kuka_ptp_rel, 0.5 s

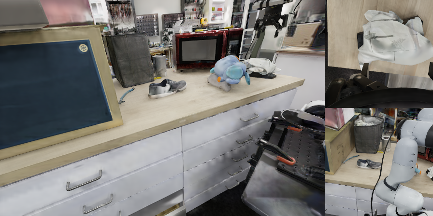R joints -39 10 -12 -104 1 113 51, 384 -469 221, -1 1 -100, 97 -24 -1, 88. Camera 192 565 283, 65 -58 -48, -70 -71 -9

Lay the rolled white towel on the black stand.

END
